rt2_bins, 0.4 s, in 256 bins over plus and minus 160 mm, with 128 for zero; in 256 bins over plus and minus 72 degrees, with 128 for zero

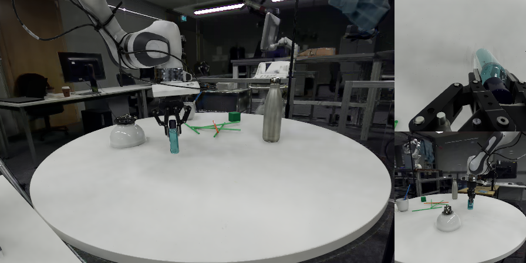R 571 -64 86, 3 0 -100, -77 63 -2, 31. Camera 65 -584 300, 74 61 -28, 63 -78 -3

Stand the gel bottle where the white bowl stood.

0 127 129 120 128 128 128 254
